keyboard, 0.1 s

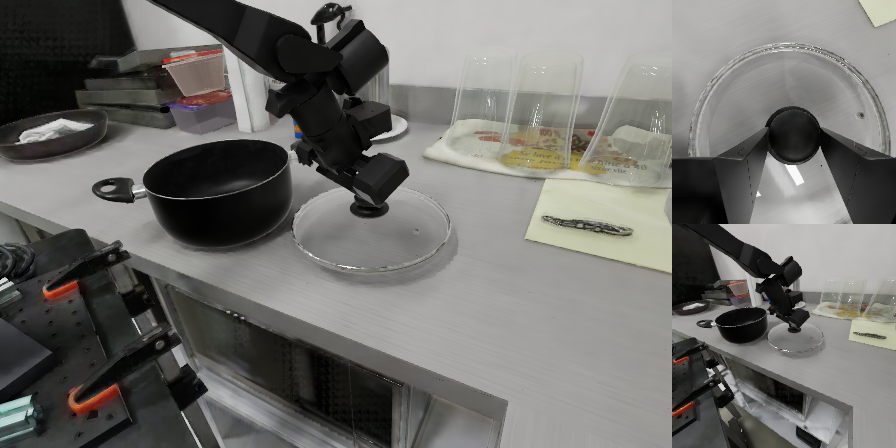R 27 275 506, 38 88 27, 57 0 -82, 41. Camera 359, -4 54 84, 100 7 0

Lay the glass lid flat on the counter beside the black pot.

> d2 f1 s2 x41
